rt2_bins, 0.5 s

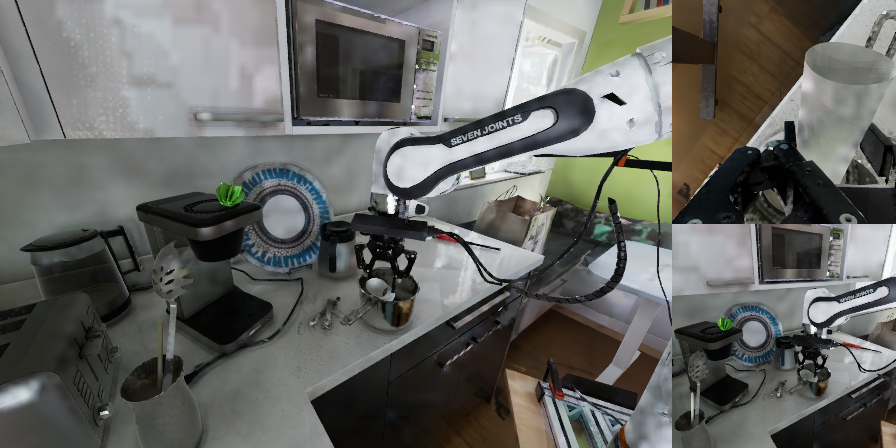R 493 -60 165, -2 16 -99, 100 9 0, 52. Camera 370 443 515, 40 -84 -36, -90 -43 0

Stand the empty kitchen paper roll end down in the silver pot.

0 128 133 157 128 128 128 0
